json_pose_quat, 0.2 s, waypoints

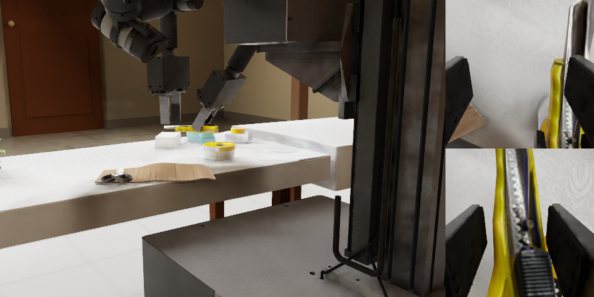R 397 7 96, 45 31 -84, 57 -82 1, 34. L 432 78 115, 0 0 -100, 57 -82 0, 52. Camera -644 644 265, 81 -55 -19, -56 -83 0
{"right": {"position": [0.397, 0.007, 0.096], "rotation": [0.082, -0.915, -0.288, -0.272], "gripper": 0.034}, "left": {"position": [0.432, 0.078, 0.115], "rotation": [0.002, 0.954, 0.300, -0.001], "gripper": 0.052}}

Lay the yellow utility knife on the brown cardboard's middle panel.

{"right": {"position": [0.393, 0.019, 0.092], "rotation": [0.082, -0.914, -0.287, -0.274], "gripper": 0.027}, "left": {"position": [0.432, 0.079, 0.112], "rotation": [-0.001, 0.954, 0.300, 0.000], "gripper": 0.051}}
